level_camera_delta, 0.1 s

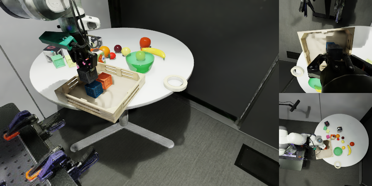R -220 357 550, 1 100 -3, -86 3 52, 48. Camera 483, -1 65 76, 100 1 0

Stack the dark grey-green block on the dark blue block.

R506513502504498502461
